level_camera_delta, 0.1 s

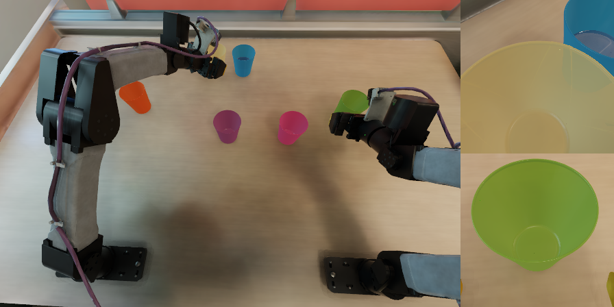R 344 484 324, 8 60 80, 99 1 -10, 92. L -64 485 562, 55 59 59, 73 -1 -68, 68. Camera 549, -2 91 41, 100 2 0

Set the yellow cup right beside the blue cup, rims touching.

R503504529503500499501 L508504510503499499497
